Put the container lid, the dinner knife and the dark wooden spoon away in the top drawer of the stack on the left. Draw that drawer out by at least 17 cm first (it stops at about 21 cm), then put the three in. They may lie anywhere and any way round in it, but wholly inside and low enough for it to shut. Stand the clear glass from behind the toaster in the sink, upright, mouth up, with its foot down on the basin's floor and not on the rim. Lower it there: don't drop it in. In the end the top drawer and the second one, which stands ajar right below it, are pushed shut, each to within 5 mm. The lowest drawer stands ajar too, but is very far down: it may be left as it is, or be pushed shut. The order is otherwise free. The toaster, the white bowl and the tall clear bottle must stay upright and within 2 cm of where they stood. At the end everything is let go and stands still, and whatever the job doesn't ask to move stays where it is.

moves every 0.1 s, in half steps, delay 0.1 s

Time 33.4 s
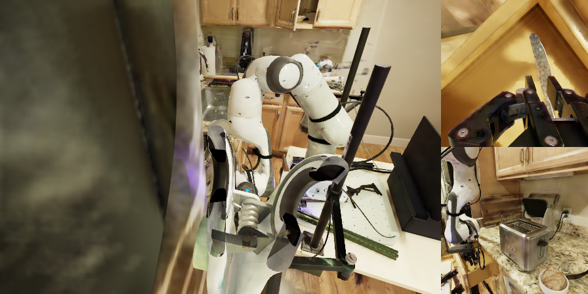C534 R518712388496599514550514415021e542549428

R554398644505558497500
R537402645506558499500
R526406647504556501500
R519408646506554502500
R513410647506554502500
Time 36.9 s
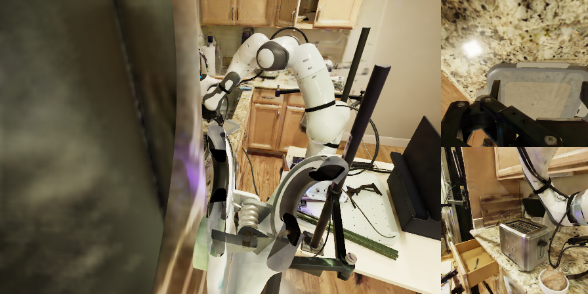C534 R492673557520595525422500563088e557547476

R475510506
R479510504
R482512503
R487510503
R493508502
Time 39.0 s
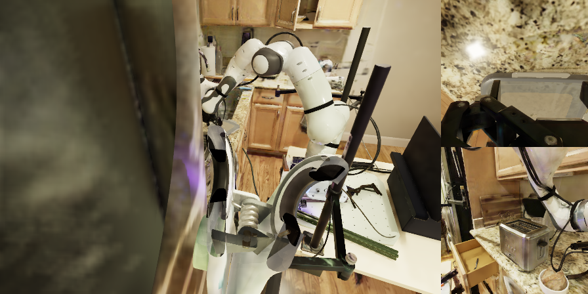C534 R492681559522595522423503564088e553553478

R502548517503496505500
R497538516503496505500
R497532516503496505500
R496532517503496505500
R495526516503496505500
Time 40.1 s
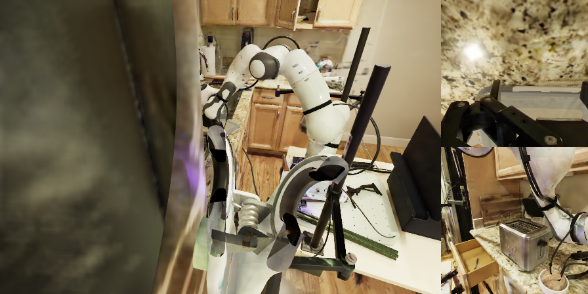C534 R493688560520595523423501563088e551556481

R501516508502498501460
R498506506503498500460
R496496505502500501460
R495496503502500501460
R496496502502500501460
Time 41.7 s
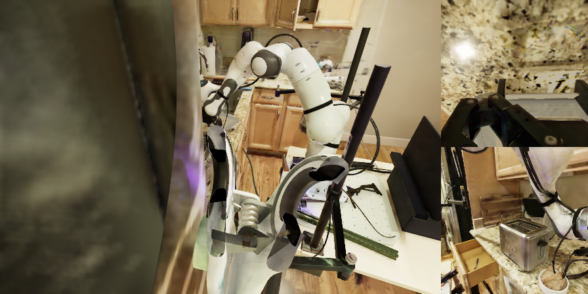C534 R491678562517595526422496562077e554551478

R556398414492500494490
R549432429494500495490
R542458444494502495490
R535478456494502495490
R529488464494502495490
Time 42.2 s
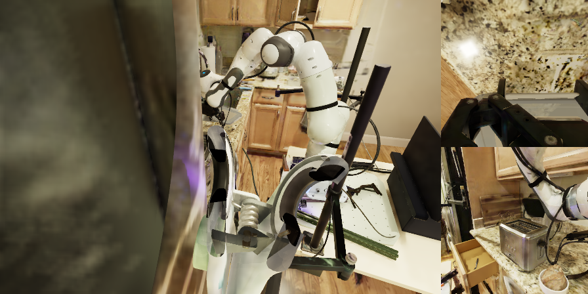C534 R495667556517595526422497562077e560542472

R525488469494502495490
R522486469495500496490
R518484474
R512486479
R508490486
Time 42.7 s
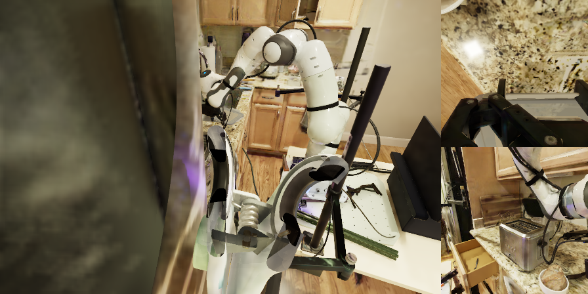C534 R498666552519595525422500562077e561540471

R504496495
hold
R499504504
R498506506
R498504506
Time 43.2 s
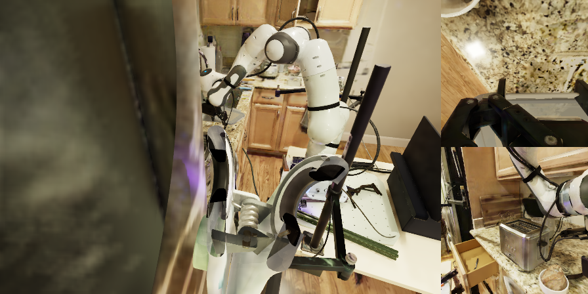C534 R499665551519595524422500563077e563538470

R497504507
R495504506
R495504503
R495504503
R495504503
R499486479498486499490
R505466455494470498490
R514438419493452497490
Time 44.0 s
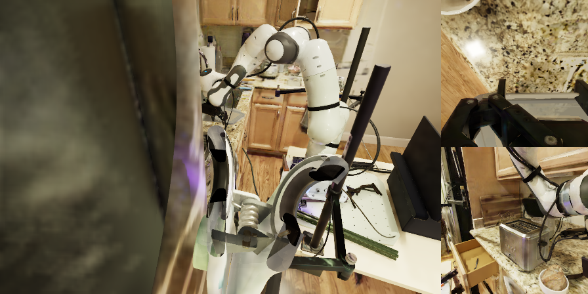C534 R498664550519595524419502558077e565536468

R525414389491438498490
R536394370491430498490
R543386360493426499490
R548386357493424499490
R551390356496424499490
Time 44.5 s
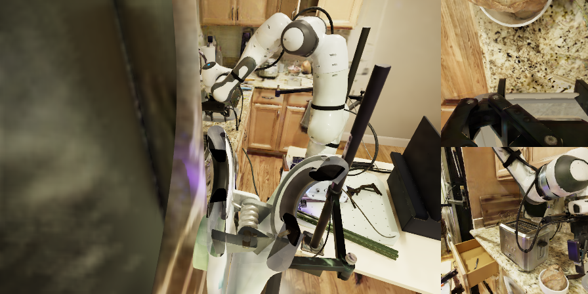C534 R500649531512596523402508519077e577527456

R553396358496424499490
R554400359498424499490
R556406357500424497490
R560410356501424496490
R559418353502424494490
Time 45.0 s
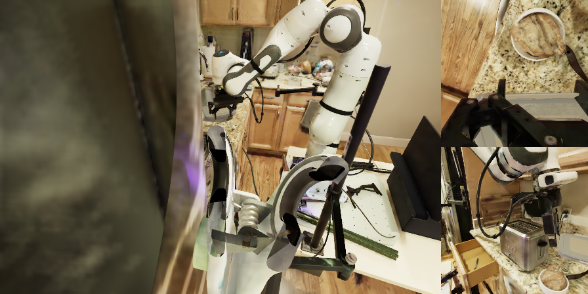C534 R504633506502597523405509470077e598520439

R561426351502424494490
R561436351502424494490
R562444352502426494490
R562454352503426493490
R561462354505428494490
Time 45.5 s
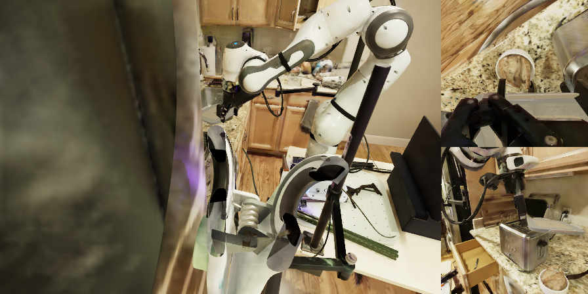C534 R511622478496598521431512429077e622522429

R560468356505428494490
R558474357505430497490
R557476359505430497490
R558478361505430497490
R556478363507432498490
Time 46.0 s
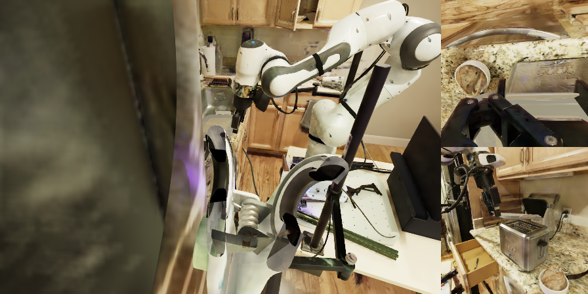C534 R520618448492598518472515405077e642528430

R552480365507432498490
R551490369507434498490
R549498372505438497490
R547518378504444495490
R544532384502448494490
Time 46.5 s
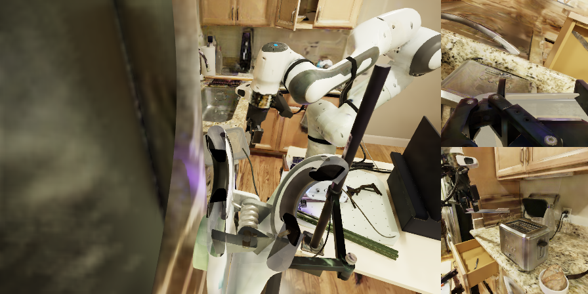C534 R528617420489598514515515402077e651534439

R540556399502458491490
R536574408499464489490
R523592421496474489490
R515606430494482488490
R511618442493490487490
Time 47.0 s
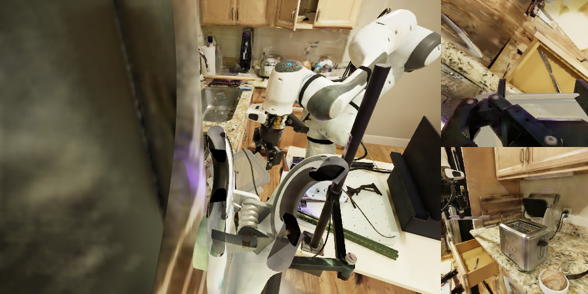C534 R538629402494599508538510408077e646531445

R510622449493496487490
R509626453493500484490
R508628455493502484490
R508628455493502484490
R508630455493502484490
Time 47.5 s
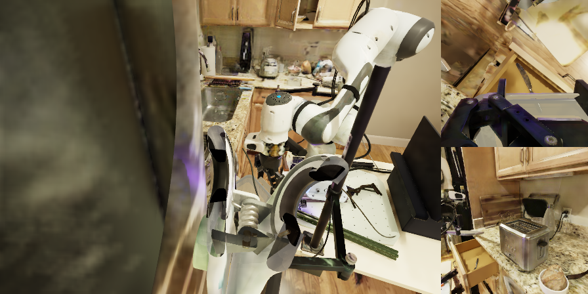C534 R542651393505600502540500408077e627523440

R511632455493502484490
R512634453491502482490
R509632451491504482490
R503630448488504483490
R481620447486506486490
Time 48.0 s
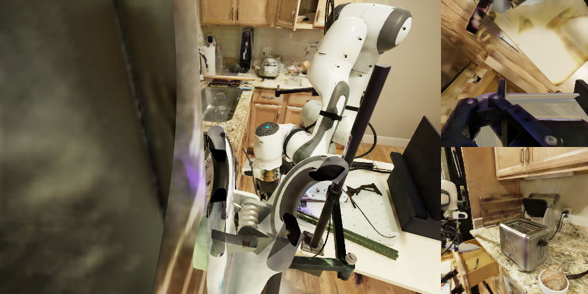C534 R546673386516599496538490408077e600520429

R462610449483508489490
R450586457484510495490
R442566466486510499490
R438546475487510503490
R437534480489510504490
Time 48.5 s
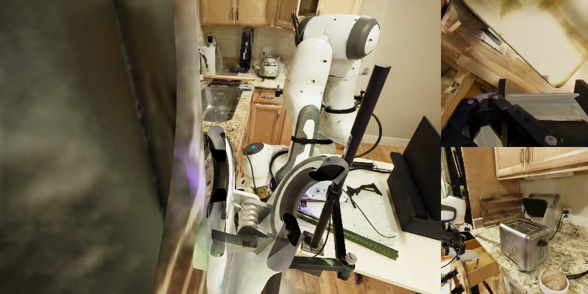C534 R541688380520597486532480408077e576525420

R431536480491512508490
R424544480493514512490
R420556482496514515490
R421566483500514516490
R424572485505514517490
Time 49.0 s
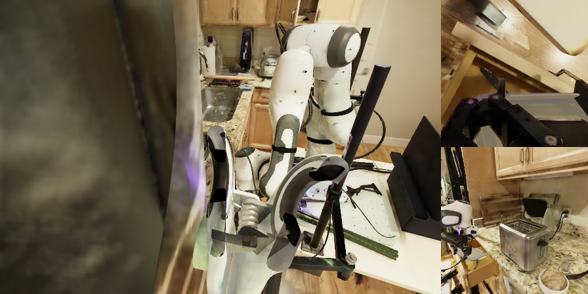C534 R530694378513597481527478406077e565532417

R429574486507512516490
R430576488509514518490
R430576488511514519490
R430574488512516520490
R433574487512516520490
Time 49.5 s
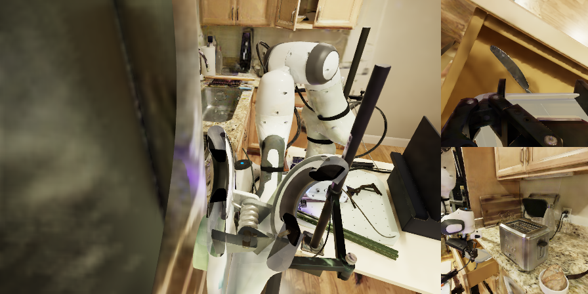C534 R519707378502599486523486404077e553543410

R436572487512516520490
R439570487511516519490
R444568486511516519490
R447564486511516519490
R453562485508518519490
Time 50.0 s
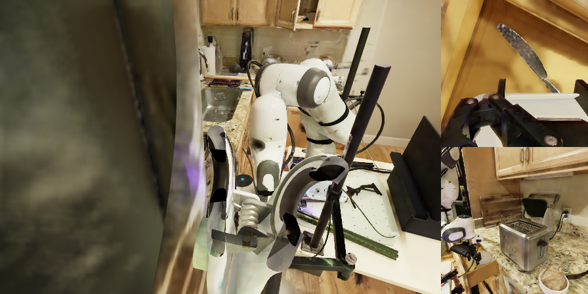C534 R510718378492600494517495402077e547555400

R457560483508518519490
R458560485506518518490
R460558486507518516490
R469542488504514514490
R476526488502510510490
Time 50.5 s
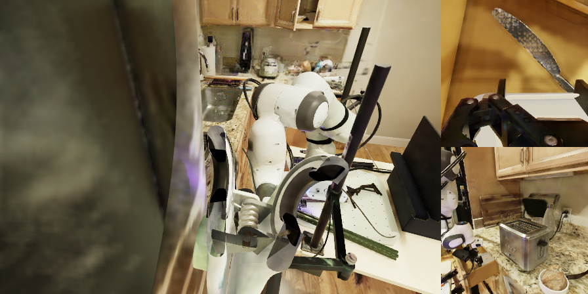C534 R505728377484599500509502400077e546565392

R482512491501508508490
R485504493499506507490
R487500494499506504490
R491500495499506504490
R495500496
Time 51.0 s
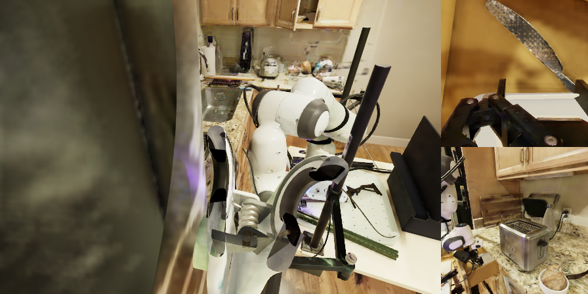C534 R503729376482598501507502400077e546568389

R497502497
hold
hold
hold
hold
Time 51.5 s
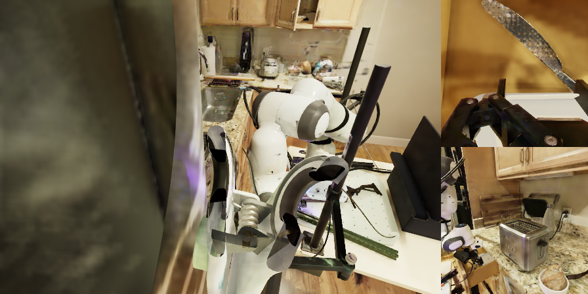C534 R503730376481598501505502400077e546569389

hold
hold
R500498500500498500514
R500498500500498500511
R500498500500498500511
R503498500498498499506
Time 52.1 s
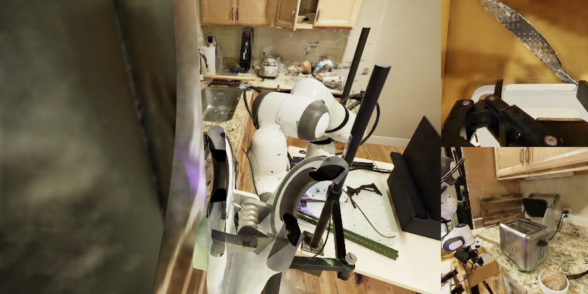C534 R502730376480598501505502400088e546569388

hold
hold
hold
hold
R504500501
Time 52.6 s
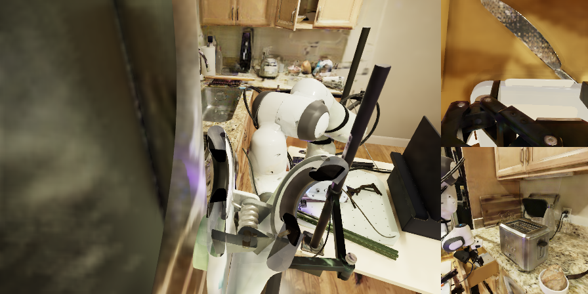C534 R502730375480598501506502400088e546569389

R503500503
R503498503
R505478504
R506456505
R516418515497502500500
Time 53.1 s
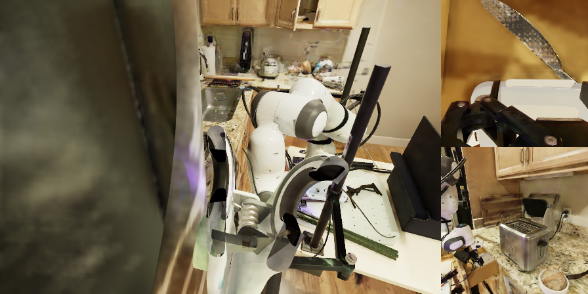C534 R503729376481598500506501400088e545566392

R527386527494504501500
R543362552490508497500
R557348576485510496500
R560350607486508492500
R560358630489506488500
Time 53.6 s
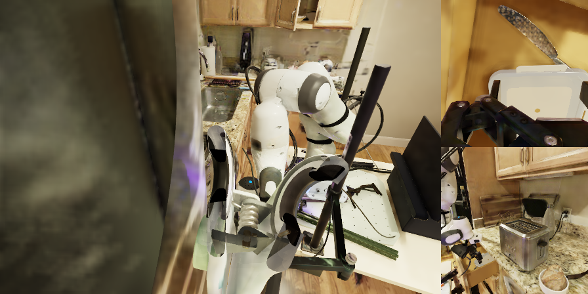C534 R508711383481598495502495400088e549551404

R556370648491504485500
R557382649492502481500
R553390651493500479500
R546392650495500483500
R539392649496500486492
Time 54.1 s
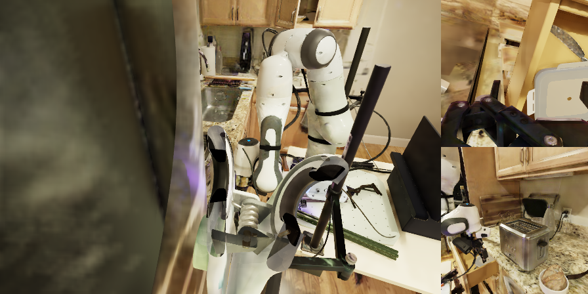C534 R515692411491599491499491400088e563531428

R533394644499502489492
R527394642499502492487
R521394643501504493494
R517394645501506496487
R513396644501506496492
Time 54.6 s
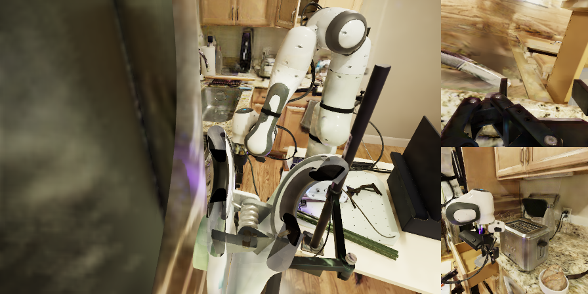C534 R519676440497600491496491400073e587521435

R510396644503506497486
R507398644501506498492
R500398644501508498486
R494398644501508498492
R485402647500508497487
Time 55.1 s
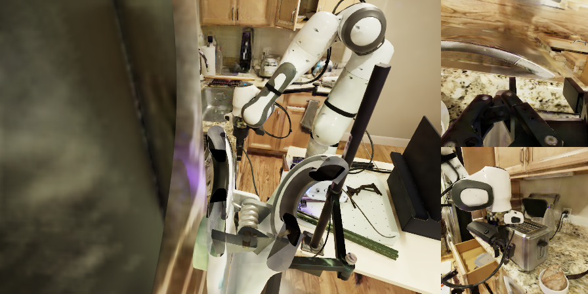C534 R522661468498600495490495401050e602519434

R476408650500508497493
R457426653500512497489
R438444653500516497494
R411476646498520496492
R390504640495522493500
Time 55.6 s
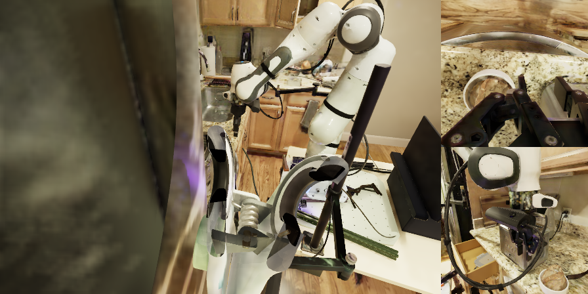C534 R517647496496600499482498402037e599519438

R369536628496526492500
R354558618495530491500
R344572608496532492500
R336580602496532492500
R334580598497532495500
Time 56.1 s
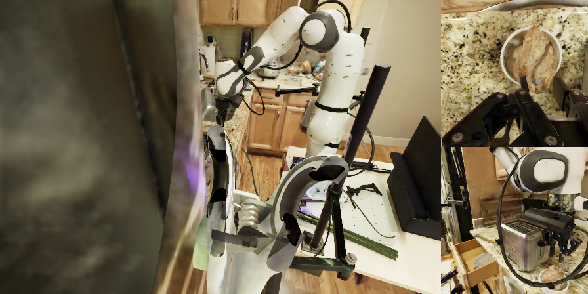C534 R497654516498600500466499406034e579526455

R330580594498532496500
R336576589499532494500
R343574587499530494500
R365562576499526494500
R383554565499522494500
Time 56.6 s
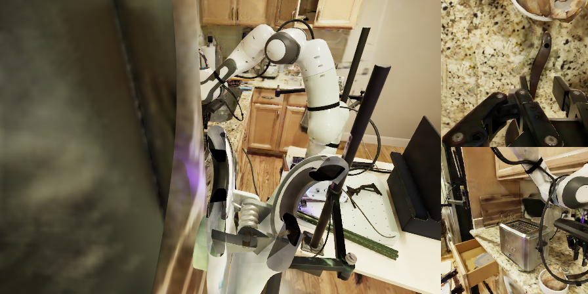C534 R472666531498600500450499413034e559541469

R418536544499516494500
R444520525499510494500
R464506510499506494500
R476498501499504494500
R481496498
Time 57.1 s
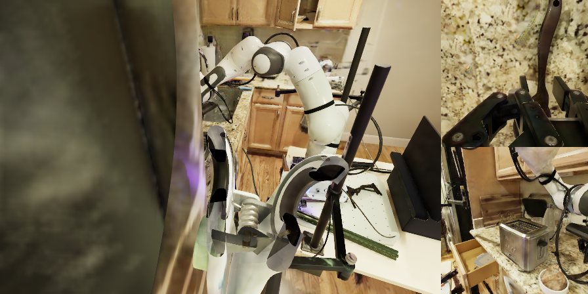C534 R463671537498600500445499416034e551551474

R485498496
R485500496
R490504497
R494504501
hold
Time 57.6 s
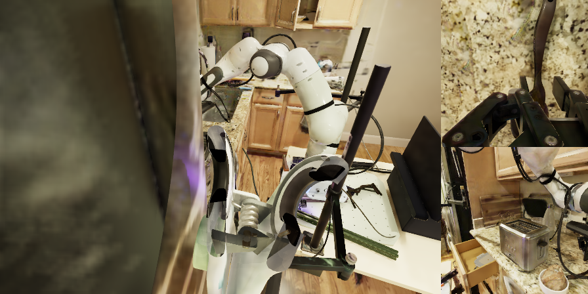C534 R461671536501600500445500417034e549553473

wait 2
R501498496
R501498496
R501498496
R501498496
R501498496
R501498496
R501498496
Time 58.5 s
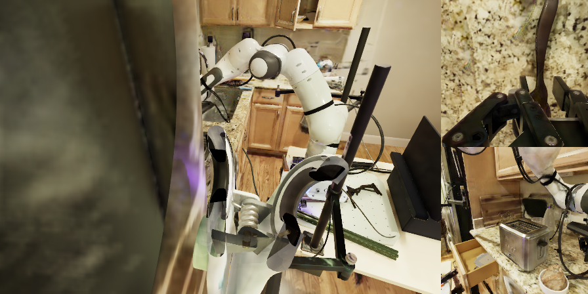C534 R461671537501600500444501417034e548554474

R501518493
R498538490
R496564486499496502500
R493586487
R490590490
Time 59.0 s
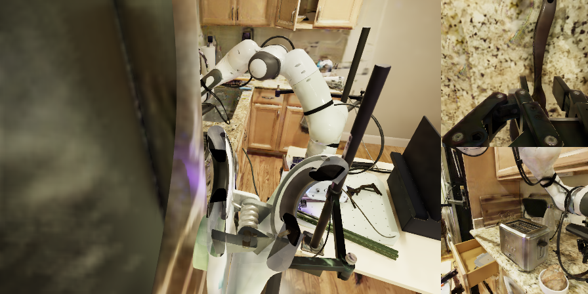C534 R462676535502600498444500417034e547556474

R489584494503496505500
R490566500503496505500
R489552504505496504500
R491530505505498504500
R489518507505498504500
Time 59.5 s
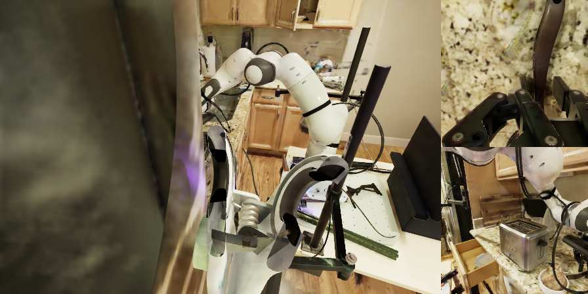C534 R462688533502600498445499417034e545561476

R487508507505498504500
R487506507505498504500
R487506507505498504466
R488506508505498504466
R489506507503498503468
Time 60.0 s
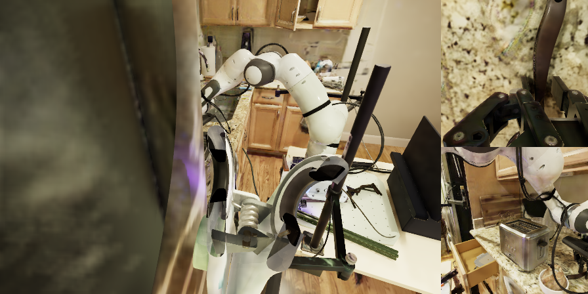C534 R461689533501600499445500416021e544561476

R495506506503498503479
R498506506502498501487
R499506504502498501487
R500506503500498500487
R500506503
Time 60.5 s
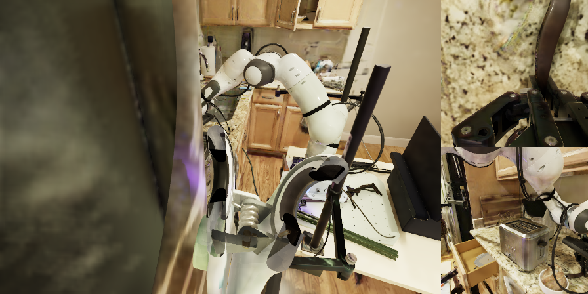C534 R460689534500600499445500416013e544562476

R500506503
R500506503
R502506501
R502488501
R503470500
R506442499
R508414496
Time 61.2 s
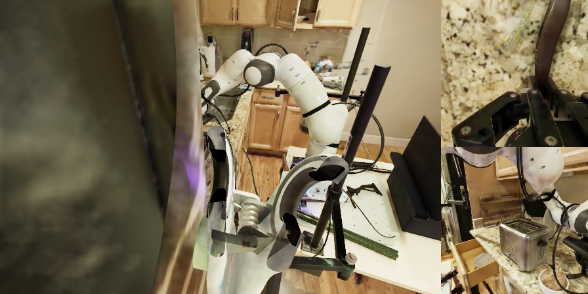C534 R460688534500600500446500416013e545561476

R516382490
R525358482
R536348475
R543350468
R549370465
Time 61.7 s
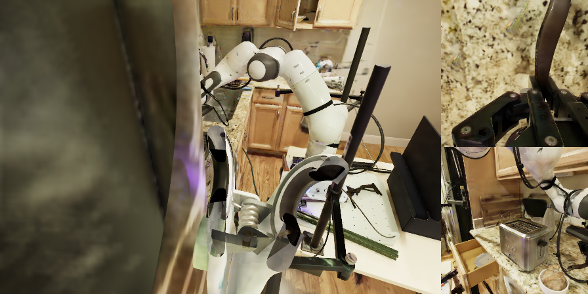C534 R458671536498600501446500416013e548554473

R552390465
R546424468
R541450471
R537468473
R534476476
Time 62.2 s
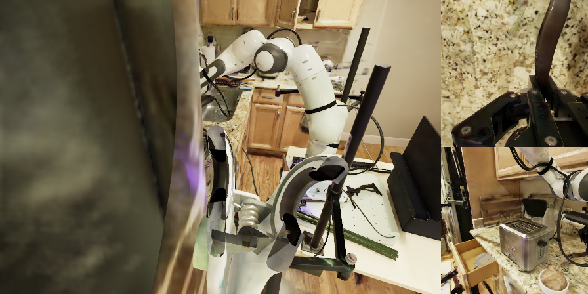C534 R461660534498600501446500416013e553547470

R530474478
R525472482
R518472487
R511480493
R505490497
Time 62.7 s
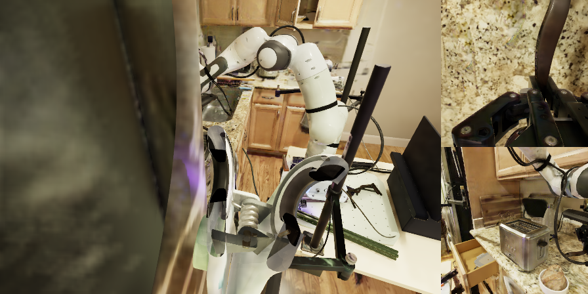C534 R465657532500600499446499416013e555544469

hold
R496508502
R495508503
R493506505
R491506505
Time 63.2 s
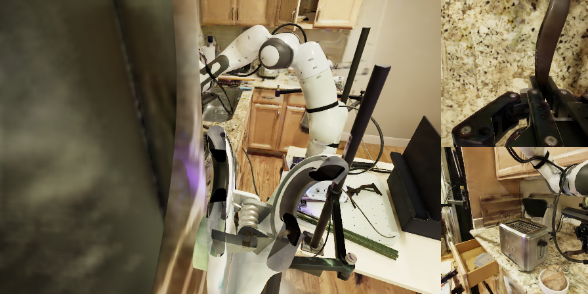C534 R466656531501600499446499416013e556543468

R491506505
R491506505
R492506507
R492504507
R491502508
R491500508
R492500507
R495500503
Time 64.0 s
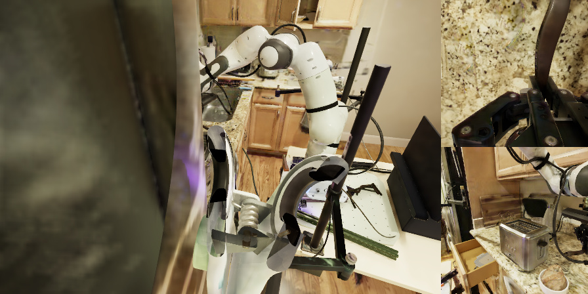C534 R465657531501600499446500416013e555543469

hold
hold
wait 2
R531492494504486495490
R563484486505472491490
R605474474504452485490
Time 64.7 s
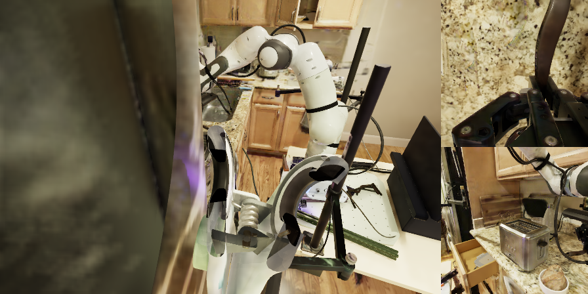C534 R466657533502600501450502413013e556542468

R641462462503438480490
R668452453502432476490
R682444446499428473490
R691444441495428471490
R694444438493426471490
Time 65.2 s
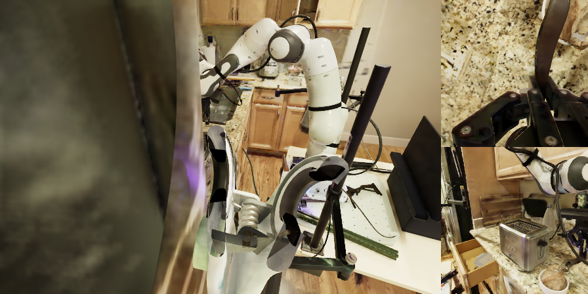C534 R488652529515599508490509401013e566534462

R694446438491428470490
R691448438489428468490
R689450437487428469490
R688452436487428469490
R677462427485430470490
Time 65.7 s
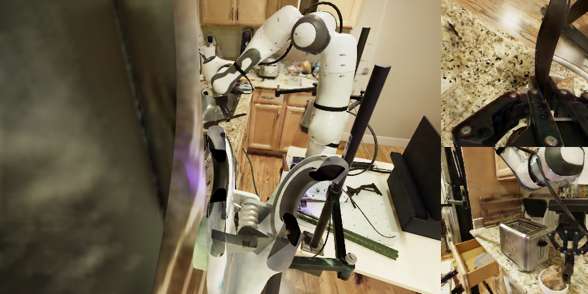C534 R517645523530595514536502407013e581524452

R669470418486432473490
R647486400488438477490
R629500388488444483490
R597522367492450491490
R571538357495456496490
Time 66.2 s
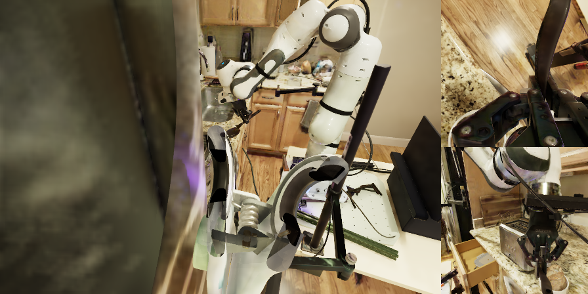C534 R539644509538591519567488427013e596519441

R538558348501464506490
R516572346503472513490
R499580348506480518490
R492584350507484521490
R488584352507488521490
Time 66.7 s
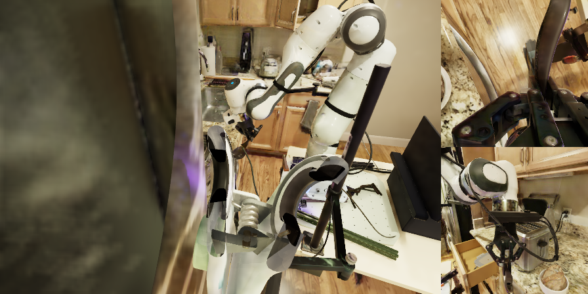C534 R538658481528592527581493441013e603519434

R487584356508488519490
R485584359506490518490
R482588360503490518490
R479586360500492516490
R479586360496492515490
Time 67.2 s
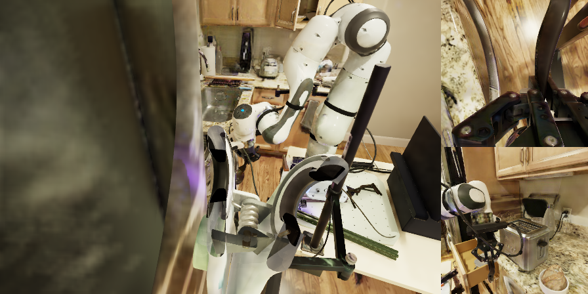C534 R532672454512593534586507450013e596519432

R478580359494492513490
R470576358492492514490
R466570357490494512490
R463568355486494512490
R463564355484494510490
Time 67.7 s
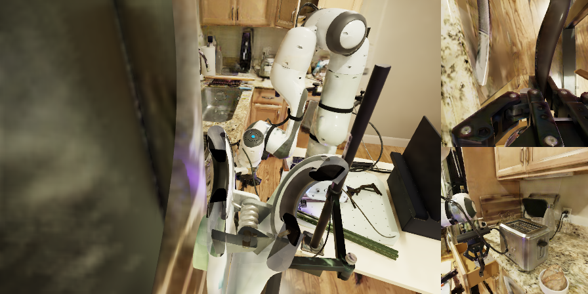C534 R526684427499595531589515458013e578523434

R463562357483492512490
R463560357483492512490
R463558357483492512490
R463556357483492512490
R462556359484492513490
